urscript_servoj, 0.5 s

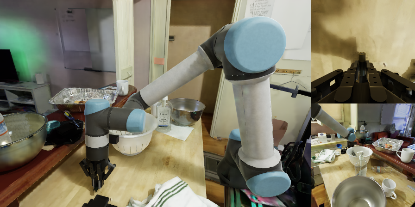R joints -172 -70 108 -129 -80 96, 528 256 46, -1 17 -99, -100 -5 0, 13. Camera 247 613 529, 20 -91 -37, -97 -23 4
servoj([-2.9958, -1.2157, 1.8834, -2.2539, -1.3993, 1.6679])
rq_move(215)

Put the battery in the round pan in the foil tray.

servoj([-3.0225, -1.2699, 1.8286, -2.1904, -1.4187, 1.7274])
rq_move(255)
